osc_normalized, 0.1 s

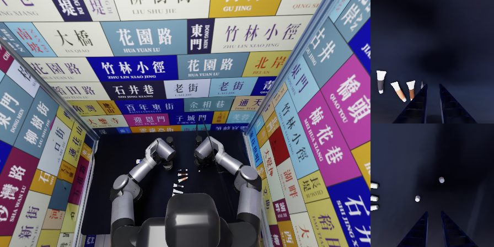R 424 -138 72, 1 0 -100, 26 -96 0, 22. L 440 92 91, 2 1 -100, 100 5 2, 20. Camera 45 -12 1314, 49 -1 -87, -3 -100 -1

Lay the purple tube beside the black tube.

[-0.017, 0.028, -0.027, 0.000, 0.000, 0.000, 0.57, 0.046, 0.183, -0.022, 0.003, -0.013, 0.030, 0.61]
